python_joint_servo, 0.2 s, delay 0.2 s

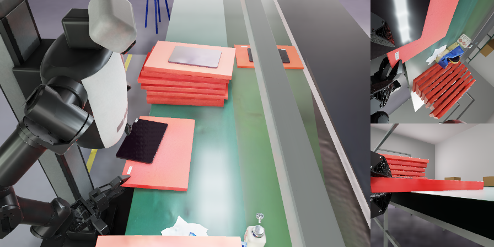R joints 42 -22 31 -80 -76 -2 61, 65 -25 11, 67 74 0, 0 0 -100, 21. L joints 36 70 -70 -99 57 -61 -28, 20 149 105, 47 -86 -18, -57 -45 69, 58. Camera 341 -747 1013, -4 73 -68, 100 6 0
right.servo_j([0.726, -0.390, 0.538, -1.392, -1.334, -0.032, 1.059])
right.gripper.move(0.021)
left.servo_j([0.622, 1.218, -1.215, -1.722, 1.002, -1.060, -0.481])
left.gripper.move(0.058)

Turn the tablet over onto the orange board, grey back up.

right.gripper.move(0.000)
left.servo_j([0.695, 0.998, -1.215, -1.556, 1.461, -1.137, -0.930])
left.gripper.move(0.047)
